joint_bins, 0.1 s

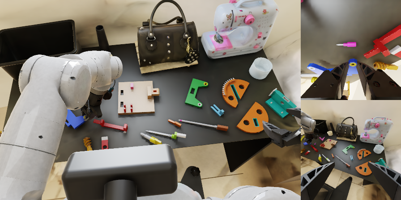R joints 11 57 -7 -130 56 32 48, 254 -409 276, 75 31 -59, 37 -93 -2, 89. L joints 171 104 -92 -57 -100 50 -49, 429 205 33, -25 44 -86, -87 -49 0, 27. Camera 0 -27 856, 51 -4 -86, -7 -100 0

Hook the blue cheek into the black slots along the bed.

128 128 128 128 128 128 128 254 128 128 128 128 128 128 128 0
